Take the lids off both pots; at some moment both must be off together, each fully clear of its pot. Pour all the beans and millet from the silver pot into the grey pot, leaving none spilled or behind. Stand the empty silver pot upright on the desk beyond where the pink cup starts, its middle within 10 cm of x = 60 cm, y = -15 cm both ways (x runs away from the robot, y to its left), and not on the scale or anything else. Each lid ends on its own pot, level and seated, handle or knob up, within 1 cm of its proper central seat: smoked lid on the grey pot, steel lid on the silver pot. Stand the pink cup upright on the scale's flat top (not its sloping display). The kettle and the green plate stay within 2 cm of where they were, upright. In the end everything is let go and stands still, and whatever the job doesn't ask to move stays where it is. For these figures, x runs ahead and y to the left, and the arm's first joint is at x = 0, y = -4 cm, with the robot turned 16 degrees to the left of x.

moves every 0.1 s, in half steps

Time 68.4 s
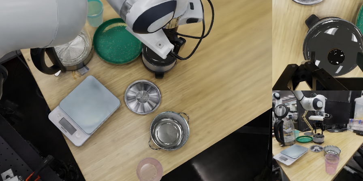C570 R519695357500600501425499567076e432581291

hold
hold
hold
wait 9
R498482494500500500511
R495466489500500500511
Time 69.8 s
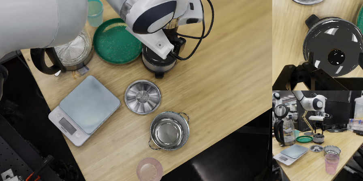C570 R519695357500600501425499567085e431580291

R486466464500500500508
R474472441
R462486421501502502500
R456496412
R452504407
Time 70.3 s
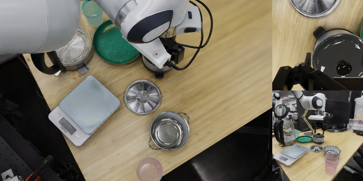C570 R517694347501600500427500569088e429575287

R451506410503500503500
R451508412
R450508414
R451512418505500503500
R453514424
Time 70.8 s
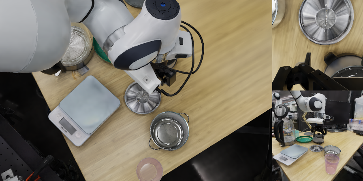C570 R512699332500600499429501570088e426568282

R460506444
R465508455
R470508465505498503500
R475510469
R478508473505498503500
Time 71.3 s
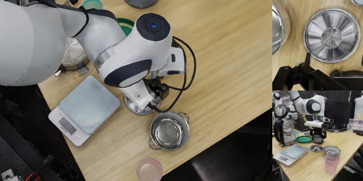C570 R507703323500600499429501571088e425566279

R482502480507498502500
R486500487507498502500
R487500491507498502500
R490502492507498502500
R490504494505498503500
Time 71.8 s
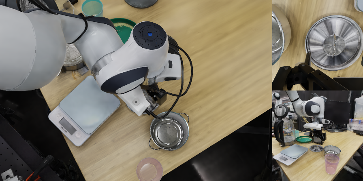C570 R506706321501600499429501571088e425566279

R490508494505498503500
R493506496505498503500
R495504497505498503500
R498502499505498503500
R498500501507498502500
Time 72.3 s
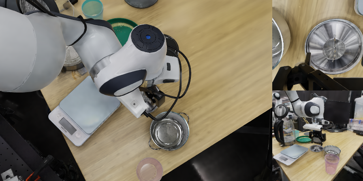C570 R505707320500600499430501571088e425566279

R499498502507498502500
R499498502507498502500
hold
hold
R497498503
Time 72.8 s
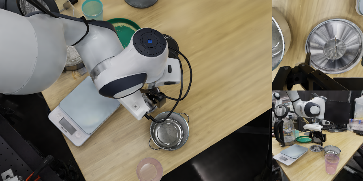C570 R505707320500600501429499570088e426566278

R497498505
R497498503
hold
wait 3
R499508498
R497520497
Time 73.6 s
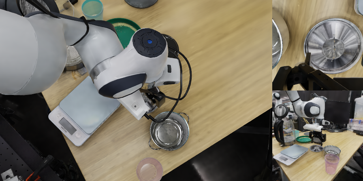C570 R505707320499600502429498570088e426566278

R495528497
R496534499
R500530500500500500460
R502522501500500500460
R505516503500500500460
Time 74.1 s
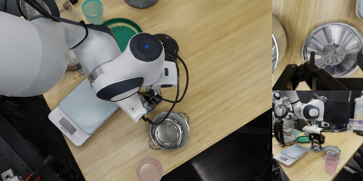C570 R504711319499600502429498570071e427567278

R505512505500500500460
R505510505500500500460
R505510503500500500460
R505510503500500500460
R505508503500500500463
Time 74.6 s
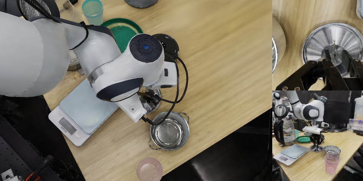C570 R503712319500600502429498570023e427567278

R507504504500500500473
R507500504500500500482
R507498504500500500492
R505498503
hold
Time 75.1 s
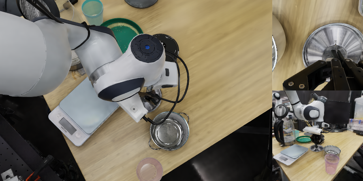C570 R505712320500600502429498570004e428568279

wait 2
R498500499
R496500499
R496500499
R496480499
R496462499
R495436497
R493414498
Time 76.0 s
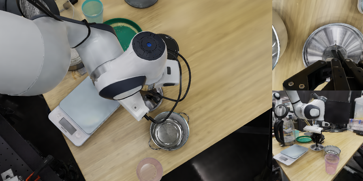C570 R506709320500600502429498570004e427567278

R493410496
R490414492
R487440491
R485466490
R485484490
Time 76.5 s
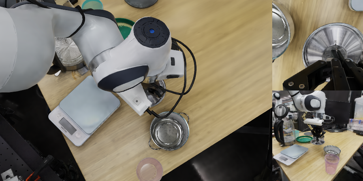C570 R506698321500600503429498570004e422562276

R483492490
R483494490
R485494490
R485492492
R490490492
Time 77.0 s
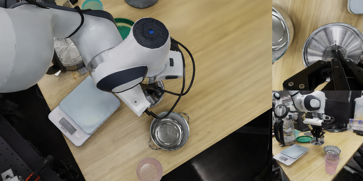C570 R505698320499600502429498570004e422562276

R492492494
R497494495
hold
hold
hold
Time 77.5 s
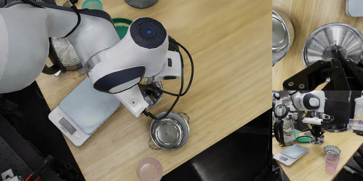C570 R504697319499600502429498570004e420561275

R502502501
R503502503
R503502503
R503502503
R503502503
R502502501
R502502501
R513490486
R523476469499502502496
R535470447
R546466432499500504496
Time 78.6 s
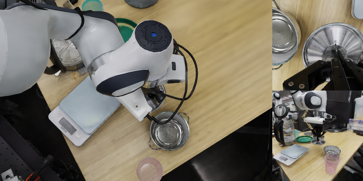C570 R507695315499600501429498571004e420560274

R552470422500500506496
R552478418500500506496
R554484417500500506496
R552490424
R540498448
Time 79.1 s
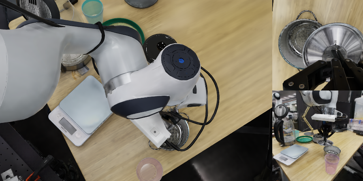C570 R515690299496600500429497571004e422560269

R539506459499500504496
R534510466
R535512468
R535512468501500504496
R529510476
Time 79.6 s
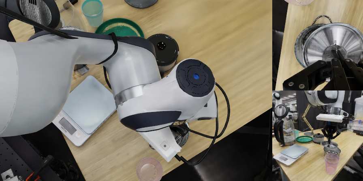C570 R519690292495600499429497571004e425562268

R524516483
R520520490
R517522493
R517524493
R518524491501500502496
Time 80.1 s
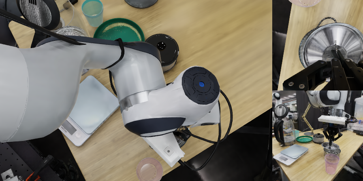C570 R520693290493600499429496571004e427563267

R520524490
R521520492
R519516495
R516510498
R516508500
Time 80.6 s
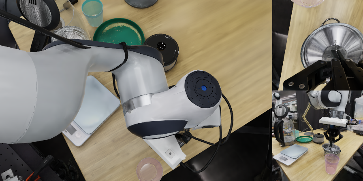C570 R521695289493600499429495571004e428565267

R515506500
R512506499
R508506500
R505504503
R501502504
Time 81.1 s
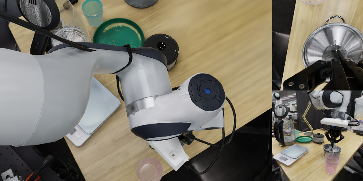C570 R523696288493600500430495571004e430566267

R499500504
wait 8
R498504499
R499510498
R499512498
R500516500
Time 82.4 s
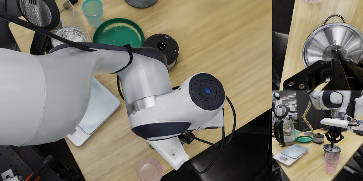C570 R523696288493600500429495571004e430566267

R500518500
R502516501500500500540
R504512501499500498540
R504510501499500498540
R507508502499500498540
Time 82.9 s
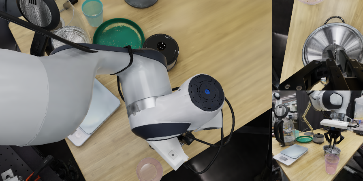C570 R522697288492600500430494571023e430567267

R507506502499500498540
R507506502499500498533
R507506502499500498524
R507506502499500498515
R504506501499500498506
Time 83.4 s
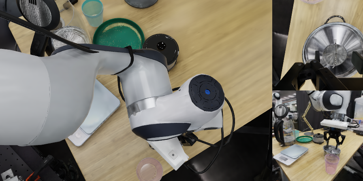C570 R523698288492600500429495571061e431567267

R504504501
hold
hold
hold
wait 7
R496478493500502500528
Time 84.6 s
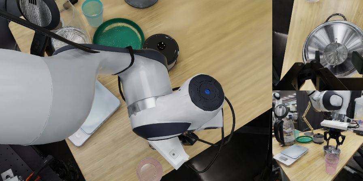C570 R523698289493600500429495571062e431567267

R493460488499504498528
R482452463499512498526
R466450443499520498516
R448458423501528498507
R436468416501532498500
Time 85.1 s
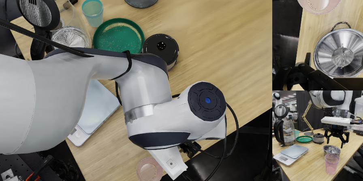C570 R523693281495600499436498577089e427563265

R432476415503534495500
R431482421505532495500
R442486445505524497500
R446490454505522497500
R452492461503520497500
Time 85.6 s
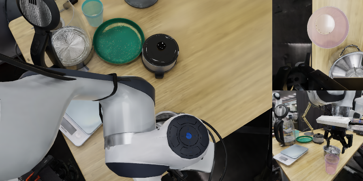C570 R516691268497600500448499586089e421558261

R457494464503520497500
R460494467503518497500
R467492478503512497500
R470496481503510497500
R474498486503510497500
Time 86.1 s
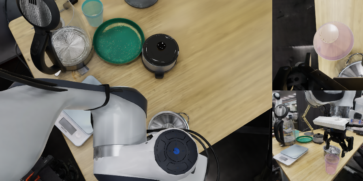C570 R513692262499600500455500589089e419556260

R474502486504510499500
R474502486504510499500
R475502484504510499500
R477502483503510497500
R478500489504508499500
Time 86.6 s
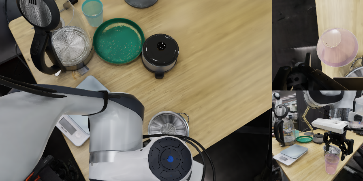C570 R511694260500600500458500591089e419556259

R480496495504506499500
R481494499
R484492500
R484492500
R484492500
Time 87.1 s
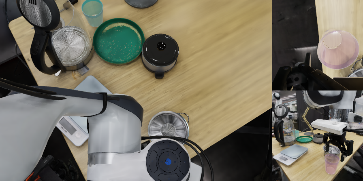C570 R511694259500600500459499591089e419556259

R485492500
R490494501
R494496502
hold
hold
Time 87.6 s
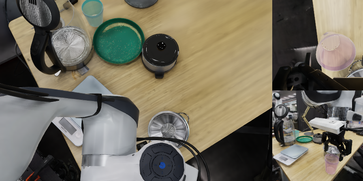C570 R509693259500600502461499592089e417554258

hold
hold
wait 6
R504522501
R506542500
R509556502
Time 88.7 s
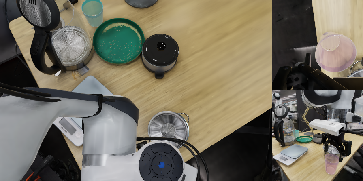C570 R509695260500600502461498592089e418555258

R509564502
R504544499
R499520498
R501502498500496500460
R502494499500496500460
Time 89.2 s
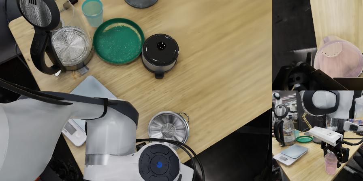C570 R508702260500600501462499592081e422558259

R502492499500496500460
R502492499500496500460
R502492499500496500460
R502492499500496500460
R502494499500496500460
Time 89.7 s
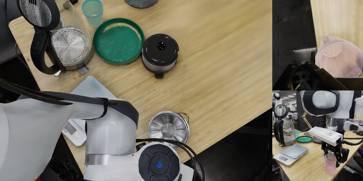C570 R508702260500600501461499592074e422558259

R502494499
R500494500
R500496500
hold
R498476499
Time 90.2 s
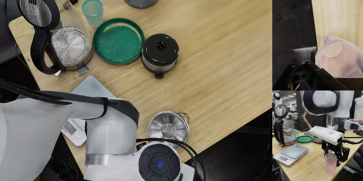C570 R509701260501600501460499592074e421557259

R498456499
R496440499
R493430498
R491448496
R491470496
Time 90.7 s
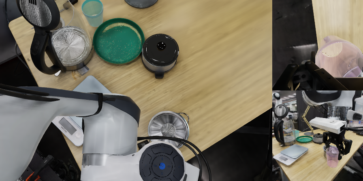C570 R510691260502600503460498592074e416554258

R488490495
R488502495
R488506493495500503490
R488506493
R490506494
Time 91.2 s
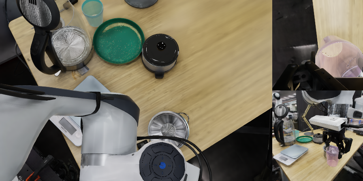C570 R509691260501600502459498591074e415554258

R493504498
R496502499
hold
hold
hold
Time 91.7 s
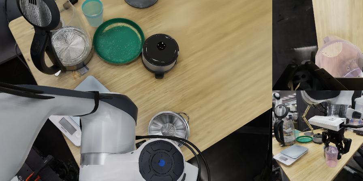C570 R509691259500600501460499592074e415554258

hold
hold
R486498516
R471498533
R454494552500498500490
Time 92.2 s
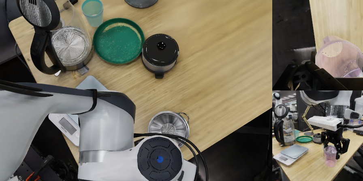C570 R507692262499600501461499592074e414553259

R443490565
R436486571
R434484572503498495490
R436484569503498495490
R438486569502498493490
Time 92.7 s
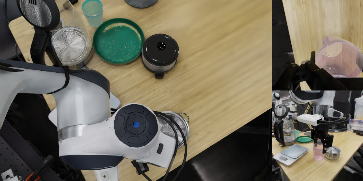C570 R495691275497600501459498591074e407550261

R440486568502498493490
R440488568502498493490
R440488568502498493490
R442488567502498491490
R442488567502498491490
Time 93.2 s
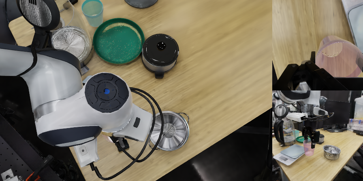C570 R483690287497600500458499591074e400547261

R442488569502498491490
R442488569504498493490
R442488569504498493490
R444490569504498493490
R445492566504500493490
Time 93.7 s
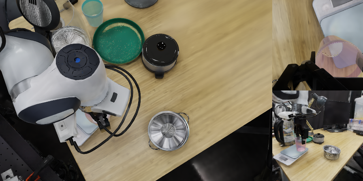C570 R471689300497600500457499590074e394546262

R464494549504500493490
R468498544504500493490
R473500538505500495490
R475500538503500495490
R480506534505500495490
